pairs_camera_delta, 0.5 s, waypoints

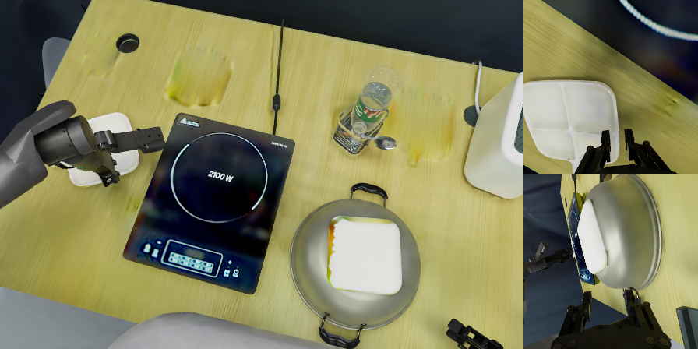R 335 269 705, -67 -47 58, 28 57 77, 41. L -317 -12 875, -5 16 99, 34 93 -13, 19. Camera 884, 0 -36 -93

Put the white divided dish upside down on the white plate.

R: position x=+0 y=+0 z=+0 rotation rx=+0.0 ry=+0.1 rz=-0.1 grip=-1 | L: position x=+0 y=+11 z=+53 rotation rx=+0.9 ry=-1.5 rz=+0.7 grip=-1
